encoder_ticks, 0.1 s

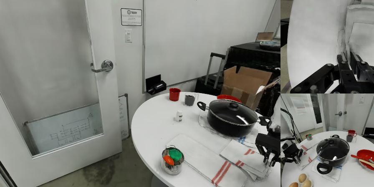R joints 7 53 -3 -143 -5 191 92, 336 14 38, -9 -3 -100, 99 12 -9, 9. Camera 329 709 587, 72 -52 -46, -59 -81 1
2129,2649,2012,419,1994,4220,3091,9

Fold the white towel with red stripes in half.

2118,2673,2022,438,1985,4240,3083,0
